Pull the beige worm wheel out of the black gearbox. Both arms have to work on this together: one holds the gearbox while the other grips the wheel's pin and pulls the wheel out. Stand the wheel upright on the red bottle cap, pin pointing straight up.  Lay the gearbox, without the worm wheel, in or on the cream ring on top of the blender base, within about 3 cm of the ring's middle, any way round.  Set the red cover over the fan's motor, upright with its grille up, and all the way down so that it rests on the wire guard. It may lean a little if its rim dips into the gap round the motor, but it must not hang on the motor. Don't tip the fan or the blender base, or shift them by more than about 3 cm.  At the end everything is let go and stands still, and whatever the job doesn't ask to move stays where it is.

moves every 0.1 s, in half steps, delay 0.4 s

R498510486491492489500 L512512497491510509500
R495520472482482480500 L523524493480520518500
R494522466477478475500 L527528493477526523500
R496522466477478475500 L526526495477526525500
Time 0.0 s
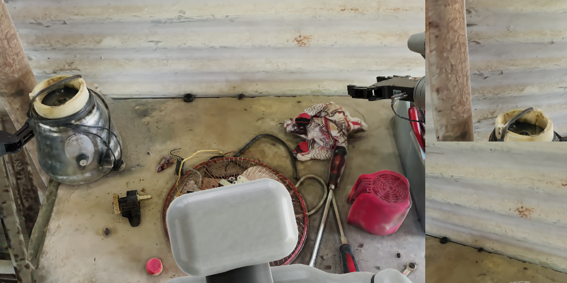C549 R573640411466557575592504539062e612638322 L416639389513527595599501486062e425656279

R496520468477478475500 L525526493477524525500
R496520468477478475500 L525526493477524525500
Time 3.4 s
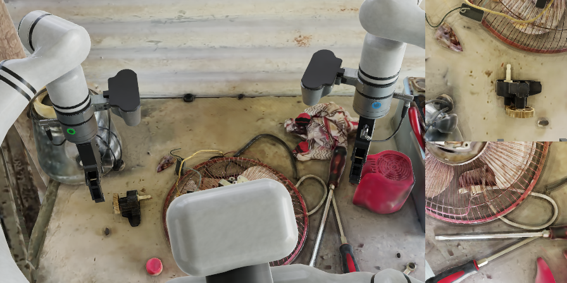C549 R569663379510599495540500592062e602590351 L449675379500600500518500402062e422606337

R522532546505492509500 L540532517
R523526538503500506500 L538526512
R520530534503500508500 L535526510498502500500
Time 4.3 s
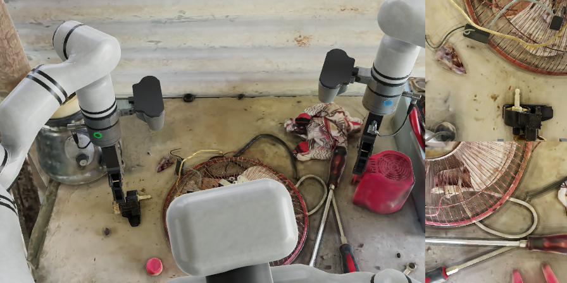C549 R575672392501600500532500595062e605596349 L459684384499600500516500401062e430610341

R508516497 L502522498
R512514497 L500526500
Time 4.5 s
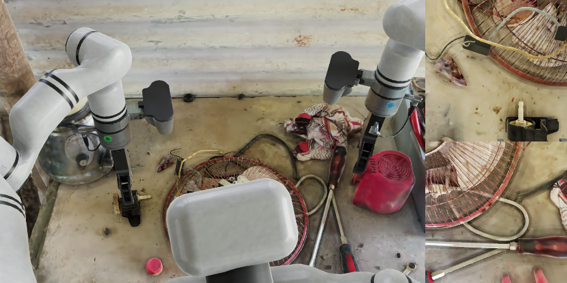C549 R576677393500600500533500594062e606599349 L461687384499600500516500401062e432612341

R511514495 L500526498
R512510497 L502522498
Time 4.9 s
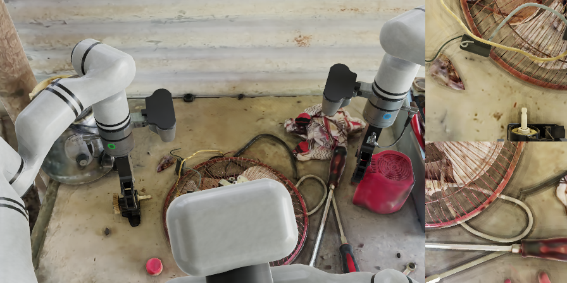C549 R577682393500600500533500595062e607601348 L461692384499600500516500401062e433614341

R513502494
R515500494
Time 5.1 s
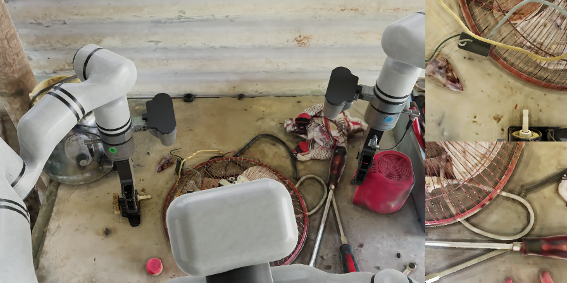C549 R577682392500600500533500595062e607601348 L461693384499600500516500401062e433615341

R515500494
R512500497
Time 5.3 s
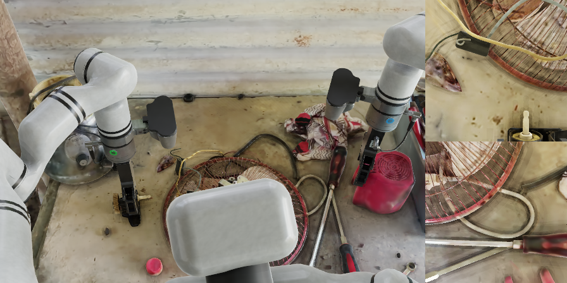C549 R578683392500600500533500595062e608602348 L461695384499600500516500401062e433616341

R506500499
hold
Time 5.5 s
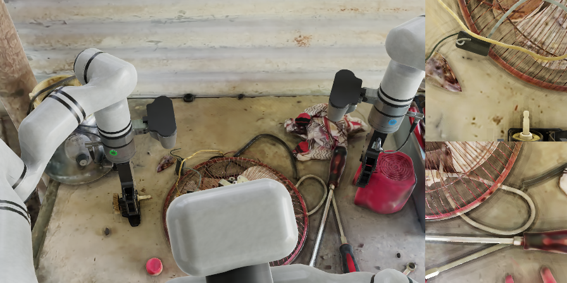C549 R579683391500600500533500595062e608602347 L461695384499600500516500401062e433616341

hold
R502500500500502500460 L500500500500500500460
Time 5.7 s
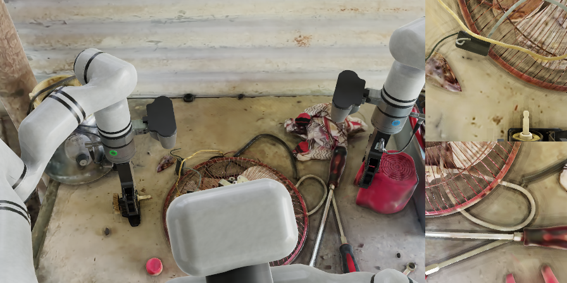C549 R580683391500600500533500595062e609601346 L461695384499600500516500401062e433616341

R502500500500502500460 L500500500500500500460
R502502500500502500460 L500500500500500500460
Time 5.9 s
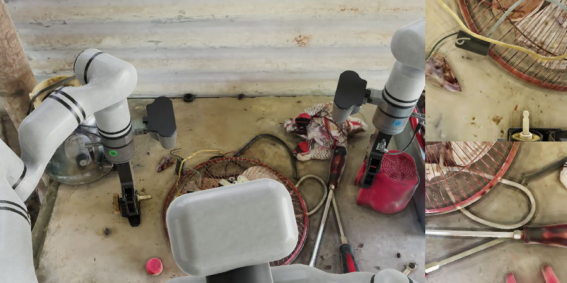C549 R581683391500600500533500595062e609601346 L461695384499600500516500401062e433616341

R500502500500500500460 L500500498500500500460
R500500500500500500460 L500500500500500500460
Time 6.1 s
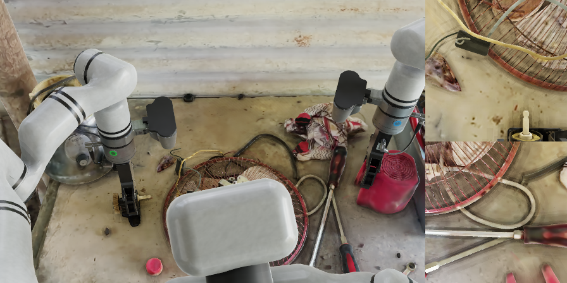C549 R581683391500600500533500595060e609601346 L461695384499600500516500401050e433616341

L500502500500500500460
R500472500 L500472500505494489490
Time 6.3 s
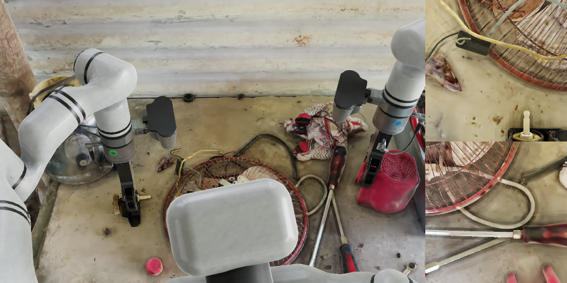C549 R581683391500600500533500594060e610601346 L461695384499600500516500401043e433616341

R500442500 L502442500510488481490
R490410501 L494430497514486480490
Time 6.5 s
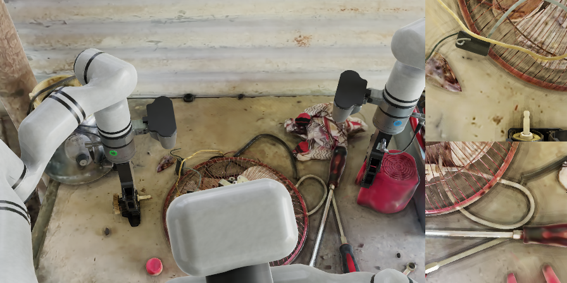C549 R581683391500600500533500594060e610601346 L461695384499600500515500401043e433616341

R482396498 L493436489514486482490
R461416493 L493458489512488482490
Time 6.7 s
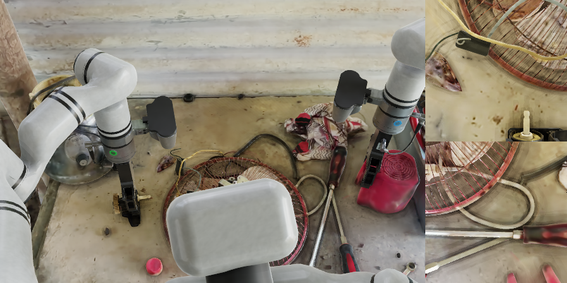C549 R581682390500600499533501594060e610600346 L462693384503600501517501401043e430615340

R448444486 L493480493510490483490
R441460481 L495490495508490485490
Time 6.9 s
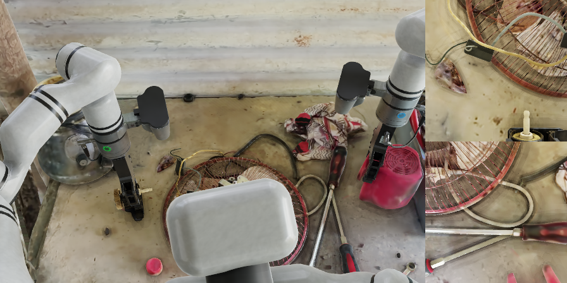C549 R580676390500600499533501594060e609597346 L463688384508600505521503402043e426615338

R435468481 L497490494510488483490
R431478480 L500490496512488482490
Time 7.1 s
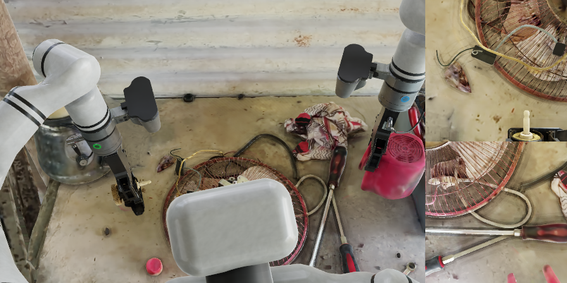C549 R578666390500600500534500594060e608593347 L463682383515598510526506404043e420615334

R429482476 L497492494512488482490
R429484476 L499492494512488480490
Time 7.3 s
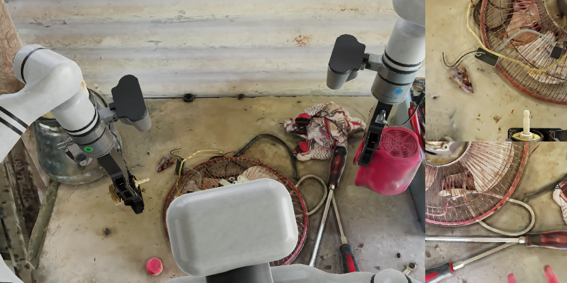C549 R573662388500600500534500594060e606590348 L462680382520597514529507405043e416617331

R427484476 L497492494512488480490
R429484476 L497492492512486480490
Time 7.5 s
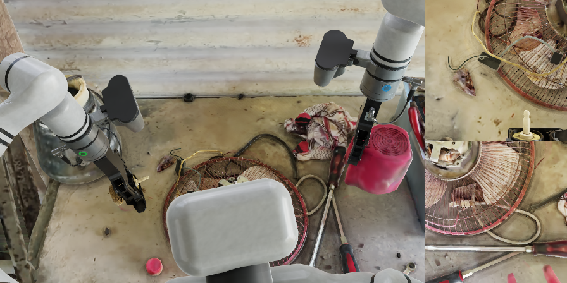C549 R565658386500600500535500594060e602589350 L463679382527594520535510407043e412620326

R429482476 L499492492512486480490
R429482476 L501494492512488480490
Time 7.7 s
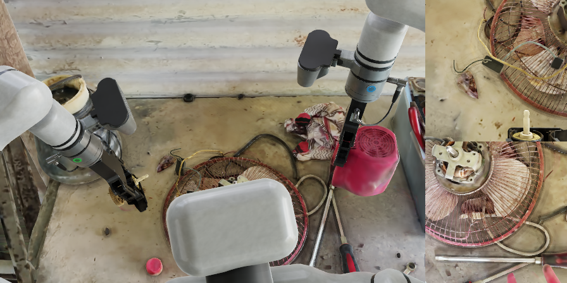C549 R558657383500600500535500594060e599588353 L463678382532591525539511409043e409623321

R429484476 L503494492512488480490
R431484476 L503492492512488480490
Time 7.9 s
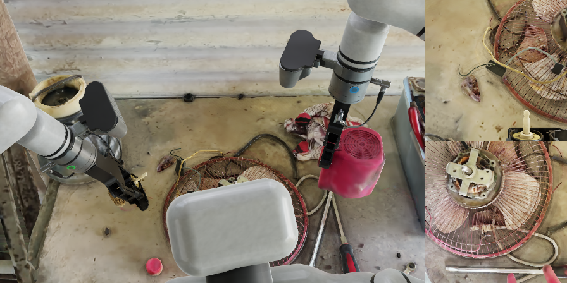C549 R552656382500600500535500594060e595587354 L463677381536589529543512410043e407625316

R431484476 L501492490512488478490
R435484477 L501494492510488481490
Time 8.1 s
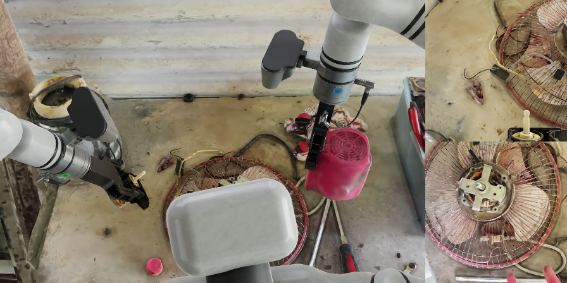C549 R544654379500600500534500594060e589586357 L463676381541584536549513414043e405630309

R460490485 L501498494505492487490
R468492488 L503494494509492487490
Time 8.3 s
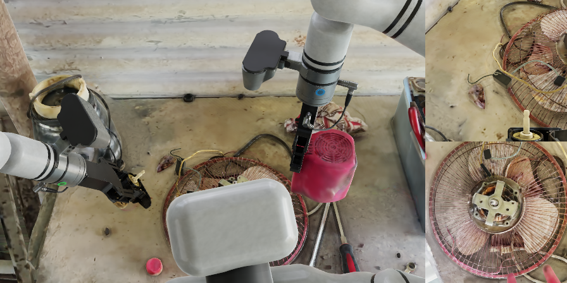C549 R539652377500600500534500594060e585586358 L463676380544580540552513416043e404632304

R468492488e470480500 L503490494512490482490
R464492488e470478498 L501494492510490483490
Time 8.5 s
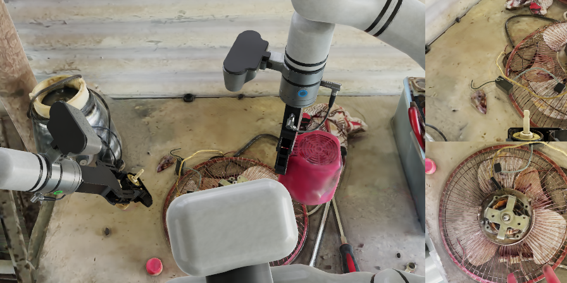C549 R530651375500600500534500594060e579584359 L463675379549574546558512419043e404636297

R475492493 L502496496507492487490
R488496497 L503492494510488483490
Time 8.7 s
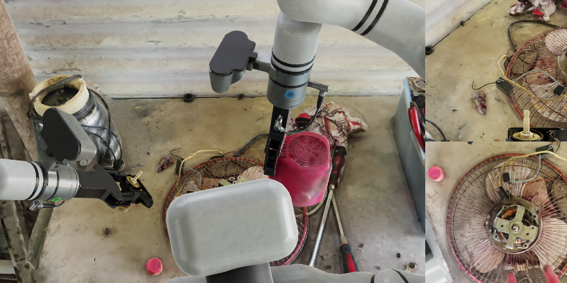C549 R528650374500600500533500594060e576584360 L463675379550572548559512420043e405638294

R496498498 L503486490515484474490
L502488486515482470490
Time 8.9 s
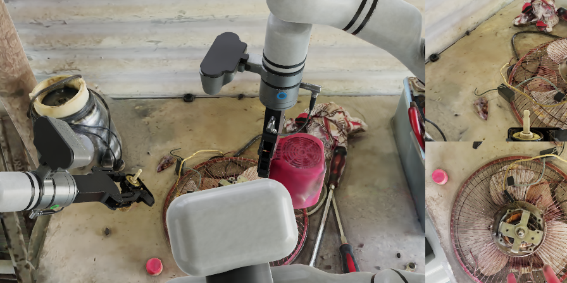C549 R524649372500600500533500594060e573582360 L463674378553566553563511423043e407642287

L501490488515482472490
L501492492510486481490e557530451
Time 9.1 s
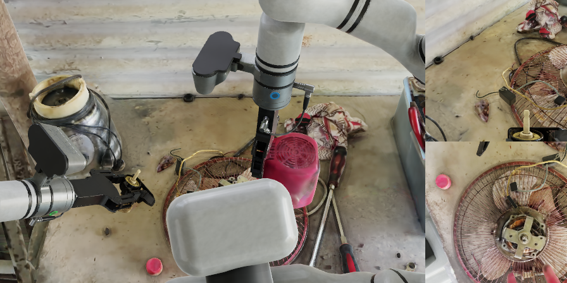C549 R523649372500600500533500594060e572581359 L464673377554562557566511426043e410645282

L499492494510486479490e561526456
L503488492513486476490
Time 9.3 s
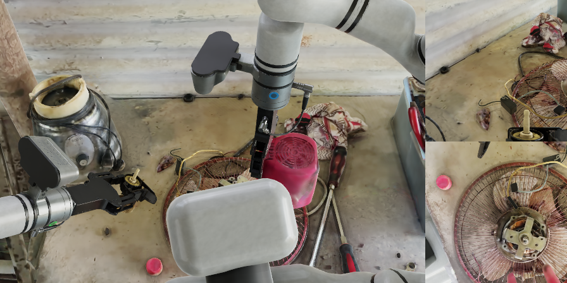C549 R523649372500600500533500594060e572581359 L464672376557553563571508430043e415648274

Re502488496 L499492492510486479490
Re502488496 L500496498505492489490
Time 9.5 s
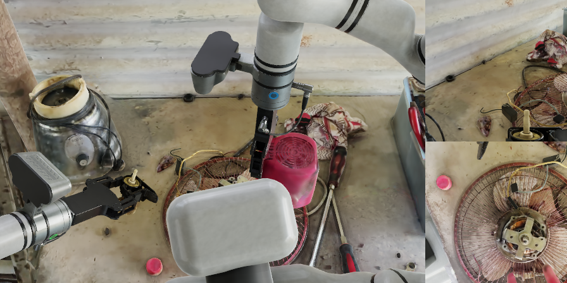C549 R523649372500600500533500594060e572581359 L464672375557546568575505434043e420651268

R498496502
hold
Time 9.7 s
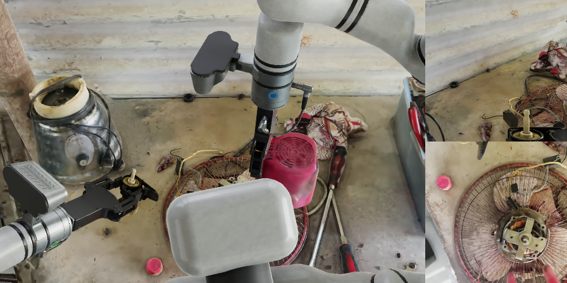C549 R523649372500600500533500594060e572581359 L464670374557538573578503437043e426654264

hold
hold
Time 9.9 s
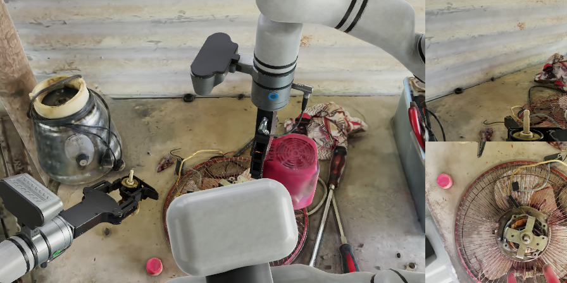C549 R523649372500600500533500594060e572580359 L464670374556535575580500440043e430655261

hold
hold
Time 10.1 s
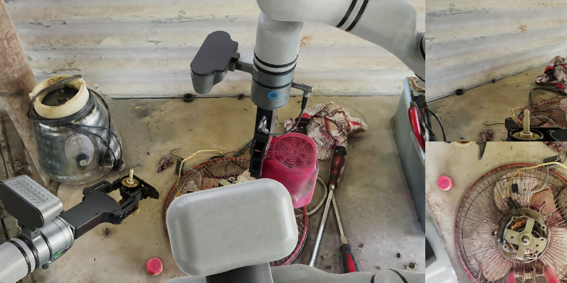C549 R523649372500600500533500594060e572580359 L464670374556534575580500440043e431655261

hold
hold
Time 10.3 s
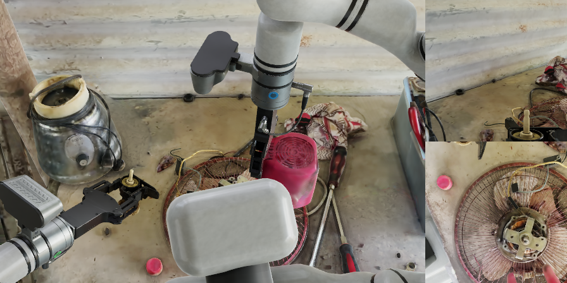C549 R523649372500600500533500594060e572580359 L464670374556534575580500440043e431655261

R471502509
R444502519
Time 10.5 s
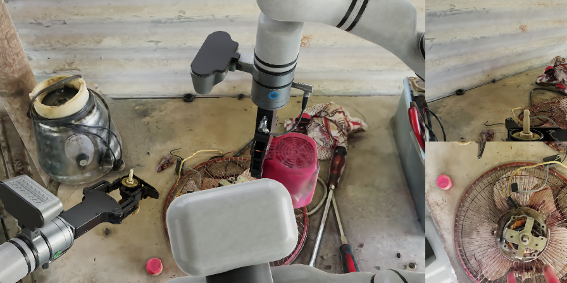C549 R523649372500600500533500594060e572579359 L464670374556534575580501440043e431655261

R455502511
R453504512
R442504521
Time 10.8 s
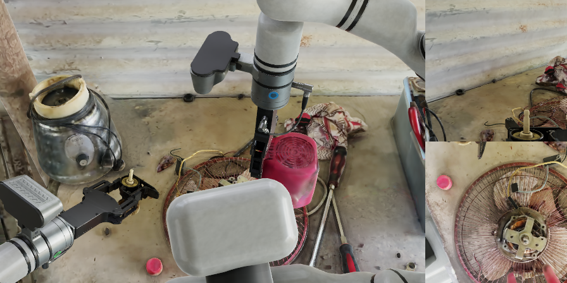C549 R522649372500600500533500594060e571579359 L464670374556534575580501440043e431655261

R440504517
R451518512
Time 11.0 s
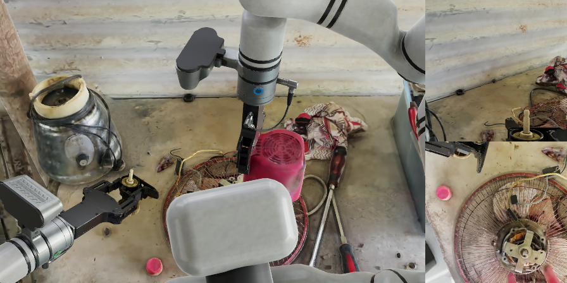C549 R516649374500600500533500594060e565579359 L464670374556534575580501440043e431655261

R459530513
R475542507
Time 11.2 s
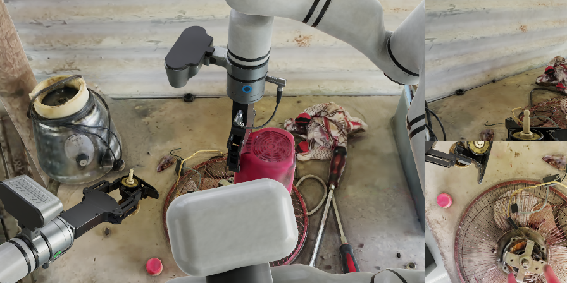C549 R510649377500600500533500594060e559580359 L464670374556534575580501440043e431655261

R490548501
R502548498
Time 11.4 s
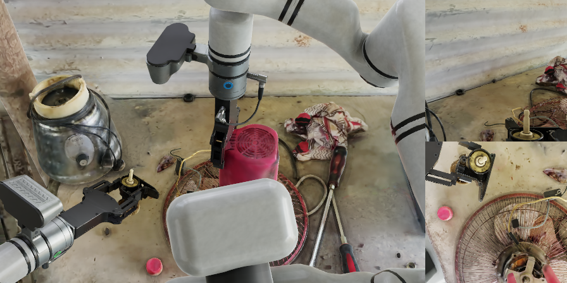C549 R506650378500600500533500594060e554580358 L464670374556534575580501440043e431655261

R504544500
R502526500
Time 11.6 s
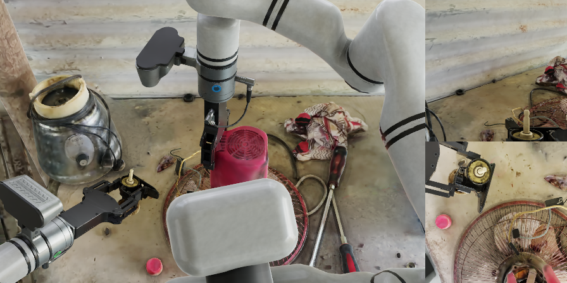C549 R502654379499600500533500594060e550582358 L464670374556534575580501440043e431655261

R502524500
R500526498
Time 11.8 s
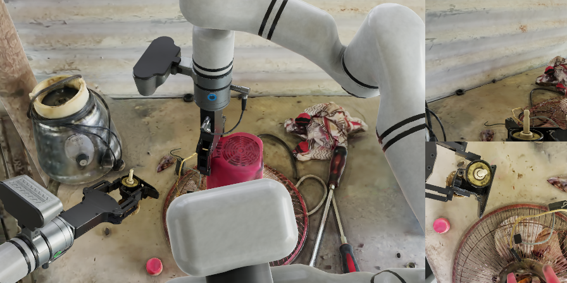C549 R502658379500600500533500594060e550585359 L464670374556534575580501440043e431655261

R502528498
R502518500
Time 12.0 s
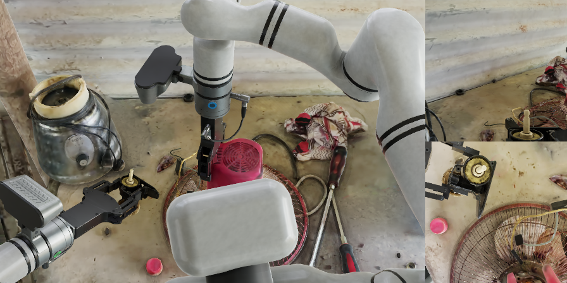C549 R502661379500600500533500594060e551586359 L464670374556534575580501440043e431655261

R502514500
R502516500
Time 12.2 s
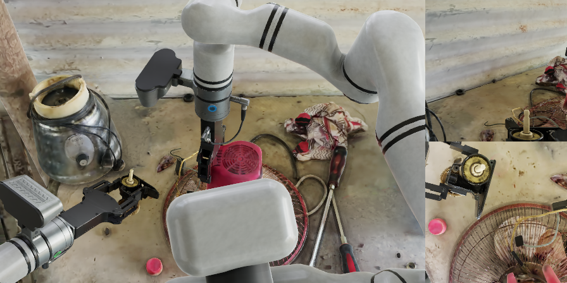C549 R502663379500600500533500594060e551587359 L464670374556534575580501440043e431655261

R502518500
R502518500
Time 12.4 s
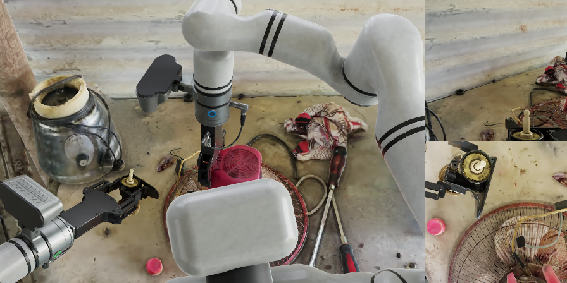C549 R502665379500600500533500594060e551588360 L464670374556534575580501440043e431655261

R502518498
R502512498
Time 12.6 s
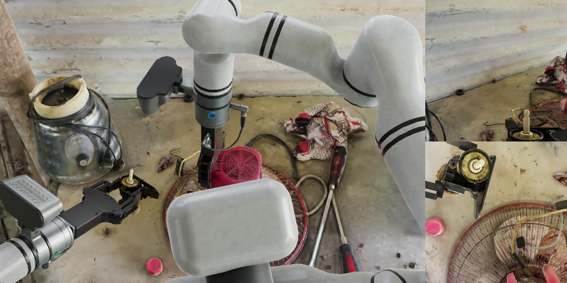C549 R502666379500600500533500594060e551589360 L464670374556534575580501440043e431655261

R502506500
R502504500
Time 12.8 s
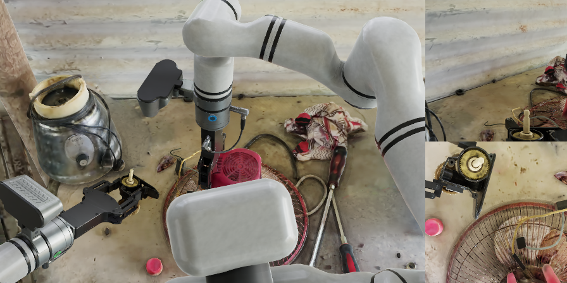C549 R502668379500600500533500594060e552590360 L464670374556534575580501440043e431655261

R502504500
R502504500
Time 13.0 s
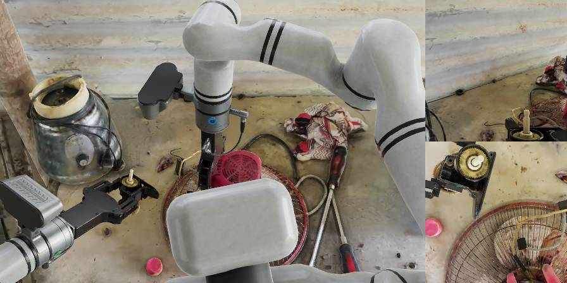C549 R502669379500600500533500594060e552590360 L464670374556534575580501440043e431655261

hold
hold
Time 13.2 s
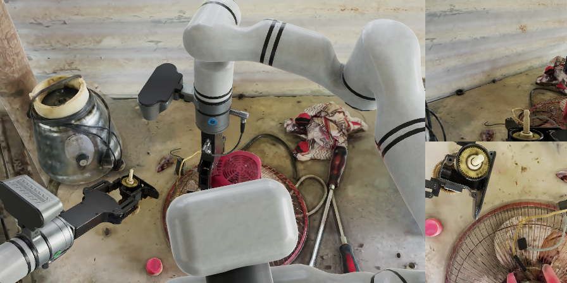C549 R502669379500600500533500594060e552591360 L464670374556534575580501440043e431655261

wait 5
R502502498500500498514
hold
hold
hold
hold
